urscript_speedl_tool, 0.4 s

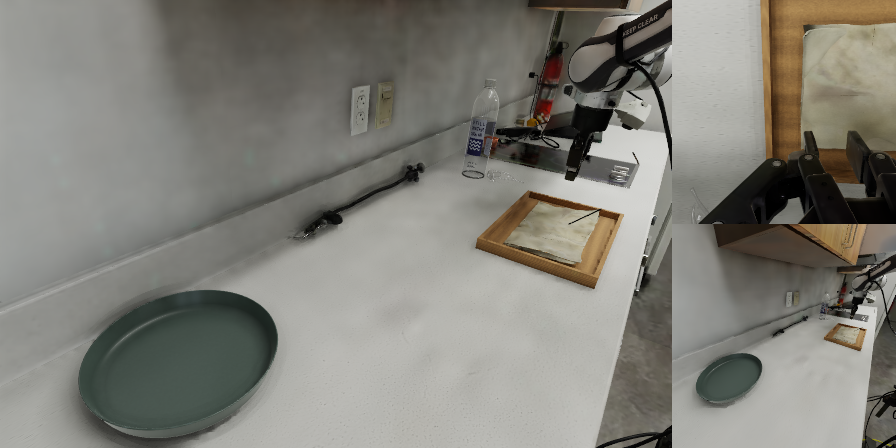R 585 324 947, 3 100 8, -61 8 -79, 28. Camera 440, 1 45 89, 100 -3 0

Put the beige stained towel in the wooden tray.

speedl(in_tool([0.000, -0.001, 0.005, 0.00, 0.00, 0.00]), a=5)
rq_move(174)
